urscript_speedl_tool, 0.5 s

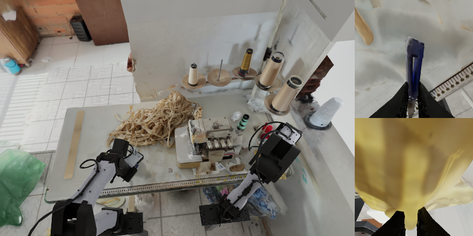R 409 947 315, -3 95 -32, 100 -1 -10, 12. L -245 930 297, 6 99 14, 81 3 -58, 13. Camera 990, -2 84 54, 100 2 0

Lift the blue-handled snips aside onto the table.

speedl(in_tool([-0.008, -0.007, 0.002, 0.16, 0.02, 0.53]), a=5) # right
rq_move(255) # right
speedl(in_tool([-0.070, -0.113, 0.017, 0.03, 0.00, -0.24]), a=5) # left
rq_move(255) # left
